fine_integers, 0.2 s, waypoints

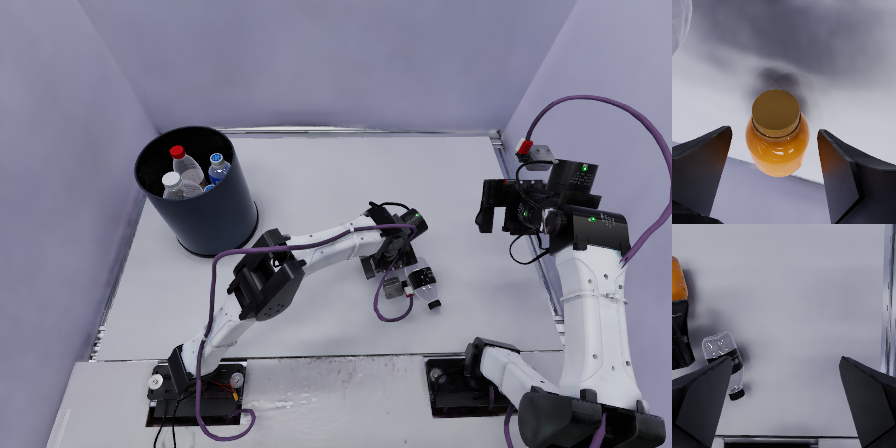R 265 -343 257, 70 1 -71, 1 -100 -1, 87. L 316 -122 52, 25 -13 -96, -24 95 -20, 70. Camera -110 9 856, 52 -2 -85, -2 -100 1
26477,-34293,25688,-28932,-50,-11921,8718,31625,-12235,5227,-3862,28679,-2462,7014

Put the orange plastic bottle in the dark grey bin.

26451,-34256,25574,-28955,15,-11936,8720,31969,-12457,3152,-3847,28772,-2424,7092
